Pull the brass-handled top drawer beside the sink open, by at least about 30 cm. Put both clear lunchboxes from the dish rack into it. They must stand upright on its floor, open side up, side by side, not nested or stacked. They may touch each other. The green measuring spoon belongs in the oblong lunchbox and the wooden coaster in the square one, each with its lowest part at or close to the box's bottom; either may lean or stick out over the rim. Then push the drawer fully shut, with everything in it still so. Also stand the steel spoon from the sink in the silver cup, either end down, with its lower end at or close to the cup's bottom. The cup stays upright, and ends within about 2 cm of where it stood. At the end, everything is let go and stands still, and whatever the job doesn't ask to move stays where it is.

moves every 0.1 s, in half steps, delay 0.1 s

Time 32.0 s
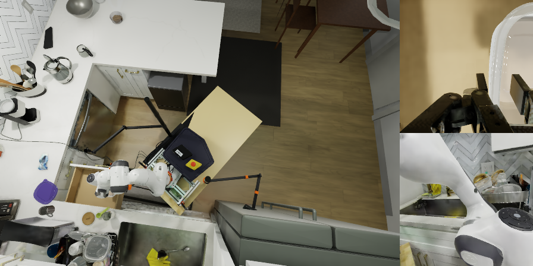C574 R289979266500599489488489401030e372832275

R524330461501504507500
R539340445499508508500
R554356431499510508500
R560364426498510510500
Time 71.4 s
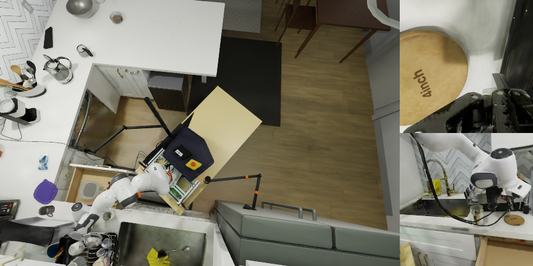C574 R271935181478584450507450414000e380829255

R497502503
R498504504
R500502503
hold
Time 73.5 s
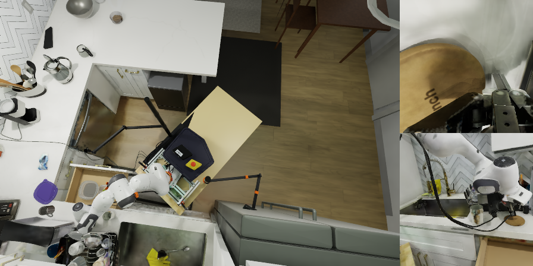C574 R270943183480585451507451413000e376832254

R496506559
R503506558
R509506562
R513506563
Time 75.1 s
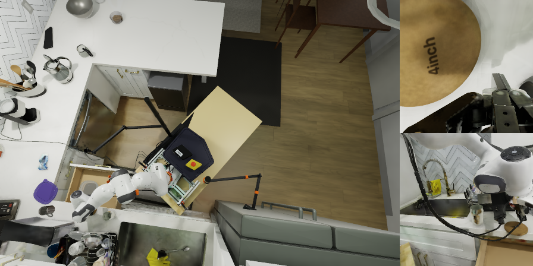C574 R266935201478582448507448415000e379828262

R527466577457518506514
R528484581456518507505
R526490578456518507507
R525486574454518508495
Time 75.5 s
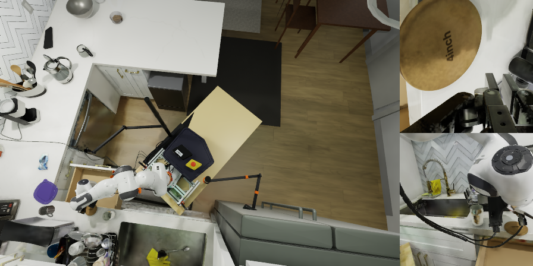C574 R268930212471569434501431428009e384824267

R522482571454518508500
R521478572453520510500
R519476574453520510500
R519476574454522508500
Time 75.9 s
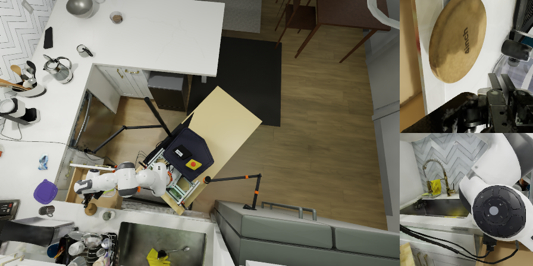C574 R270929222464550421498415447008e385823272

R519478574454522508506
R516480573454522508506
R513500560461520507515
R508522549468518506509
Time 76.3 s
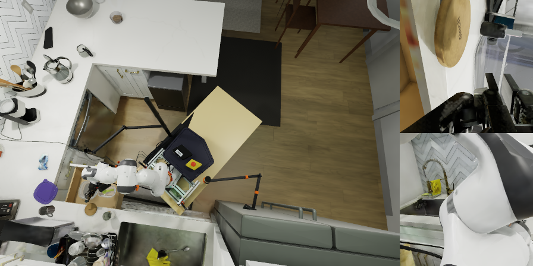C574 R272926233456529415497405469013e384823276

R501548526481512503523
R495562510490508504514
R491562502496506501513
R489544502497506503500
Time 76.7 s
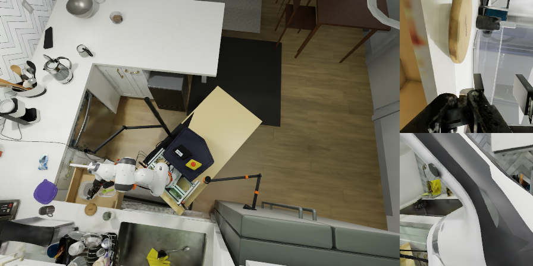C574 R274931237452520414497402479036e381826279

R484536503500506503513
R481528503500506503513
R481526503500506503513
R481528503500506503500
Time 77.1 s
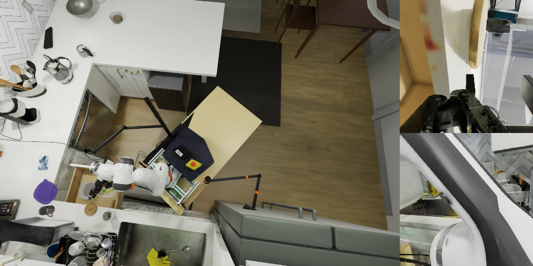C574 R275936236452520414497402479049e377828280

R481530503500506503500
R482530500500506503500
R482530500500506503500
R482526500500506503500
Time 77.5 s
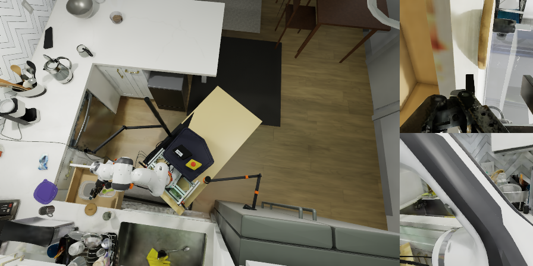C574 R275939236452520414497402479050e375829280

R482520500500506503500
R483516502500506503500
R483512502500506503500
R484510500
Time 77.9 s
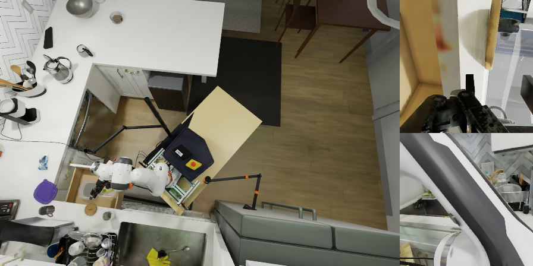C574 R275940236452520415497402479050e374830280

R484508500
R484510500
R487510501
R490510498
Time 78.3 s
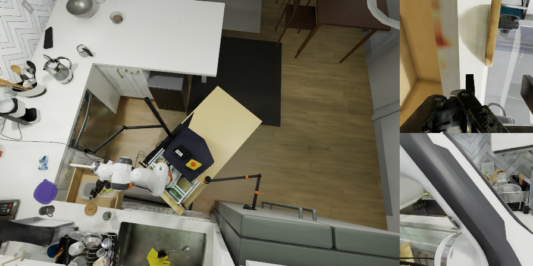C574 R273941237450519415497402480050e373830280

R494508500
R497504500
hold
hold
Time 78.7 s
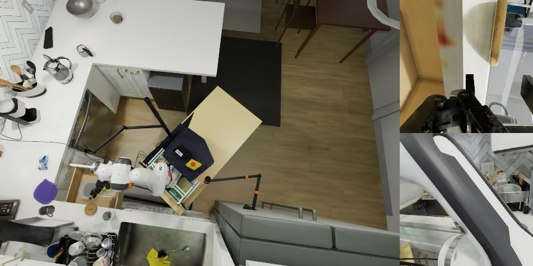C574 R272942236450519416497402480050e372831280

R501498502
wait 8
R503496500
R503496500
R503496500
R503496500
R503496500
hold
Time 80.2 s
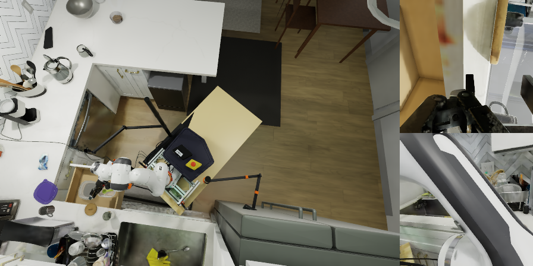C574 R272942237449519416498402479050e372831280

hold
R504500499
R504502499
R506502500
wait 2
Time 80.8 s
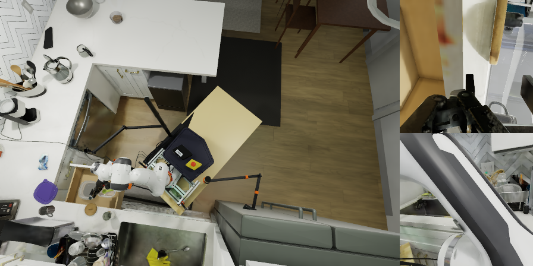C574 R272942236450519416498402479050e372831279

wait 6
R498504470499492498500
R497508442499482496500
R496512413499474496500
R494512423499476496500
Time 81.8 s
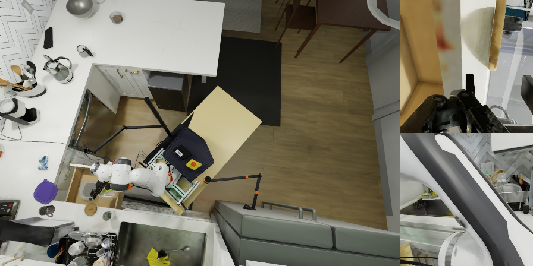C574 R273941233451519415497402480050e372831279

R490518440500482497500
R488524462503488497500
R489528481503490497500
R488526489502492499500
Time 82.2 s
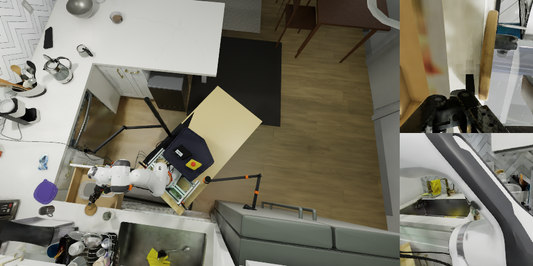C574 R274940225457519412497402480050e372831276

R486524491502492499460
R488522492502492499460
R488522492502492499460
R488520492502492499468
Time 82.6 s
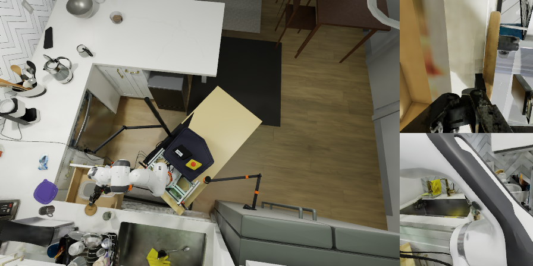C574 R274941224457519412497402480024e371832276

R488520492502492499484
R492518494502494499490
R499520498502496499490
R504522502503498500490
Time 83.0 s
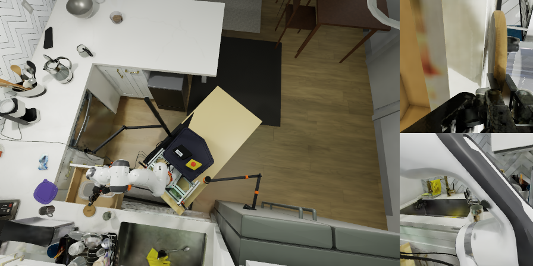C574 R272941223459519411497402480010e370833276

R507522505
R507522505
R507522505
R507522505
R509496516
R508472527504500499490
R503452546508510493490
R496434562512522489490
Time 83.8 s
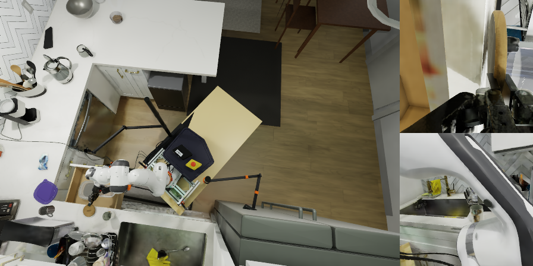C574 R271940224459519411497402480010e371832276

R492424576517532486490
R496414578517540483490
R502416578515544481490
R503424574515548481490
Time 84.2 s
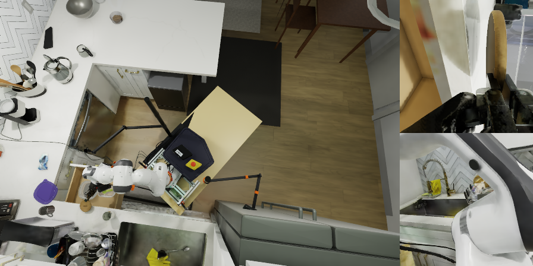C574 R265934234450531419485405472010e378827276

R500446564514548480490
R496468556514548480490
R488498547513546478490
R481522546512544477490
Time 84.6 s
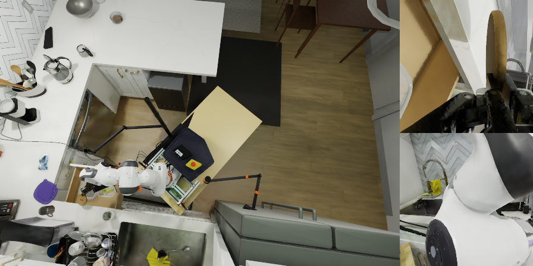C574 R262927245437546437468411468010e388822274

R472546538510542478490
R460562533508540479490
R457562524507532483490
R453576519507528483490
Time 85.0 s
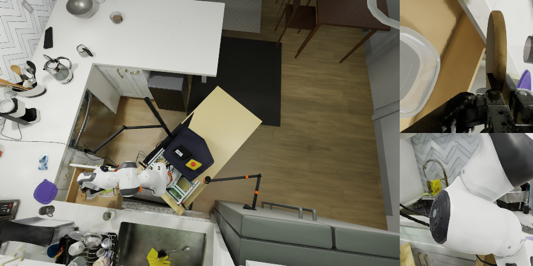C574 R259933251433557454452418469010e387822272

R452584518505528482490
R450590519505530482490
R460566511504524489490
R460566511504524489490
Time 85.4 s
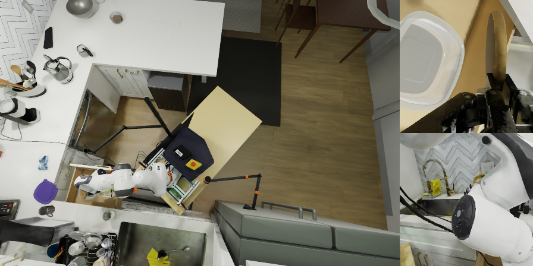C574 R253945254434566464440425472010e377828270

R458568516505524488490
R456576520508528485490
R464558513505522488490
R462566512505522488490
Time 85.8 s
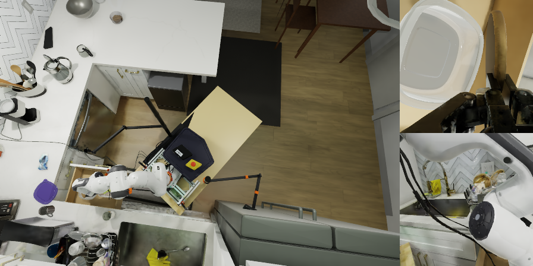C574 R248956256436572475431431477010e367836267

R461572516507522486490
R460576519508524485490
R464562513508518488490
R473560508505512493490
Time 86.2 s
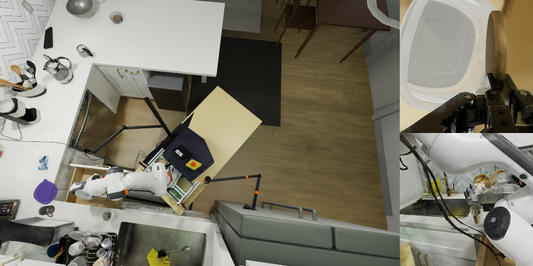C574 R244965258439577483425436482010e360843265

R481552506503508497490
R488544508
R492536509
R494526505
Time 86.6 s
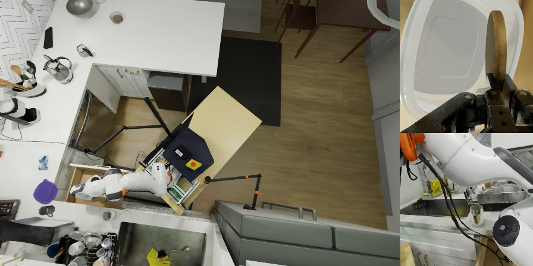C574 R242974259441579486422439484010e355850264

R493520501501502502490
R493516501
R491514502
R493514504
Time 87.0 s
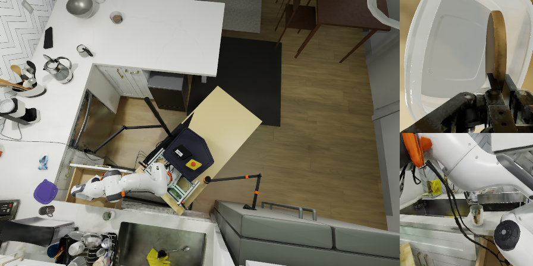C574 R242978259441580488422440485010e353853262

R494516502
R496510501
R497508500
R497508500
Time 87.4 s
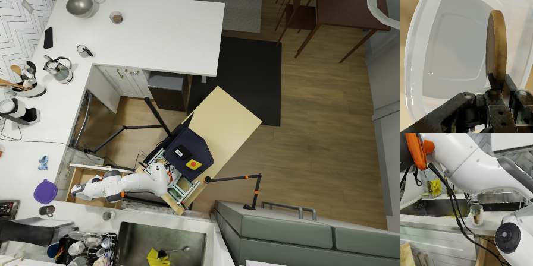C574 R241980259441580488421440485010e352855261

R497506500
R497506500
R497506500
R500506500
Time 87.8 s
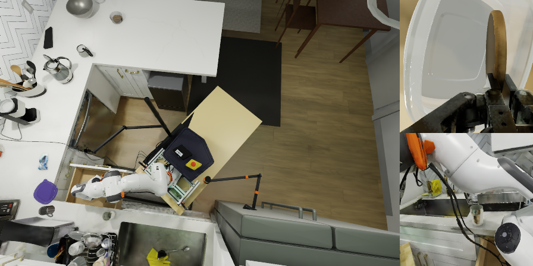C574 R241980259441580488422439485010e352855261

R500506500
R500506500
R500506500
R502506499
